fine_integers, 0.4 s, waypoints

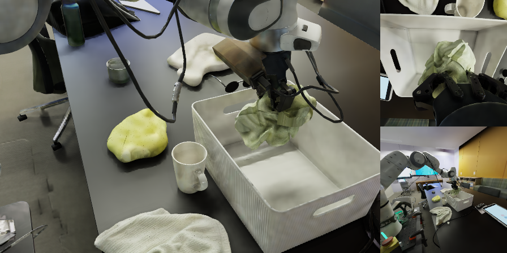R 740 231 210, 11 2 -99, -7 100 1, 44. Camera 329 -349 695, 28 74 -61, 93 -36 0
74047,23150,20975,-1086,30248,224,4408

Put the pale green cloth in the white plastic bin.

74866,23614,14270,-928,30460,45,553
